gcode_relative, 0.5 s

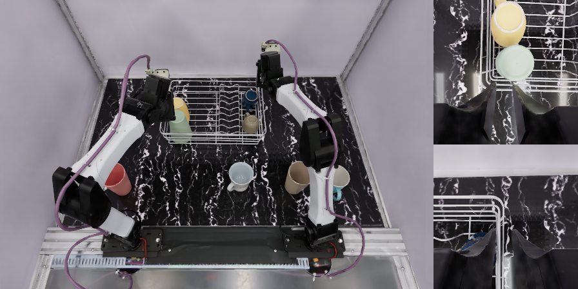R 594 -167 160, 86 -2 -51, -1 -100 1, 22. L 380 190 216, 72 -1 -70, 2 -100 4, 23. Camera -174 12 952, 50 1 -86, 0 -100 -1

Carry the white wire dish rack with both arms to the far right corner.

T1 G91 G1 X0.0 Y0.0 Z0.5 A0.0 B0.0 C0.0 S21.4
T2 G91 G1 X26.7 Y32.4 Z-20.4 A0.9 B-4.4 C0.6 S24.2
